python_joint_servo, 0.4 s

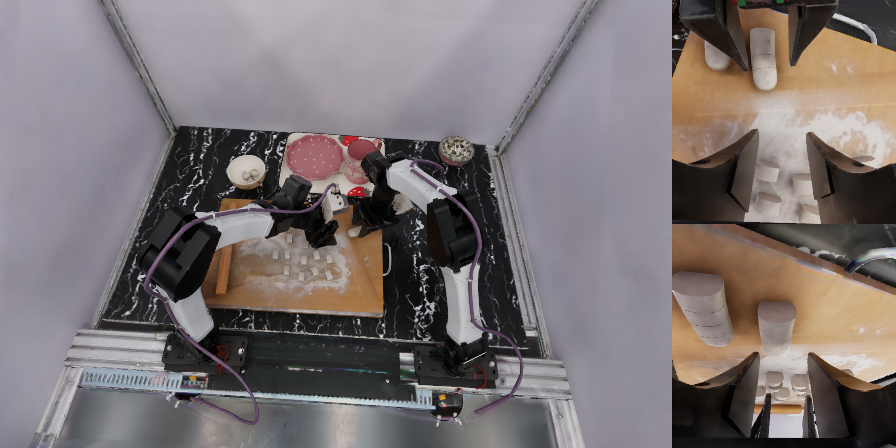R joints 26 127 101 -66 -8 94, 349 -67 55, -9 11 -99, -92 -38 4, 44. L joints -33 101 57 -2 34 25, 310 11 78, 19 -78 -60, -96 -28 7, 44. Camera -162 1 934, 51 0 -86, 4 -100 2
right.servo_j([0.458, 2.208, 1.755, -1.159, -0.136, 1.635])
right.gripper.move(0.044)
left.servo_j([-0.580, 1.768, 0.990, -0.031, 0.592, 0.433])
left.gripper.move(0.044)

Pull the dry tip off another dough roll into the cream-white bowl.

right.servo_j([0.444, 2.201, 1.771, -1.159, -0.141, 1.603])
left.servo_j([-0.646, 1.837, 1.021, 0.126, 0.449, 0.327])
